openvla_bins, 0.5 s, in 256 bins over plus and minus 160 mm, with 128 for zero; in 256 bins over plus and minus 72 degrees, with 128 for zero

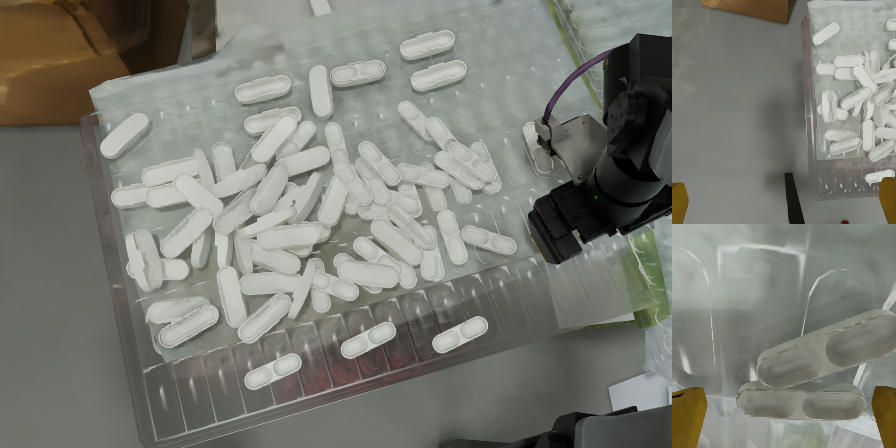R 278 1 706, 14 32 94, 91 -42 1, 83. L -294 32 407, -10 -16 98, 97 -24 6, 93. Camera 783, 0 -30 -96

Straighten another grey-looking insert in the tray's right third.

128 127 128 127 128 128 230 128 128 128 128 128 128 255
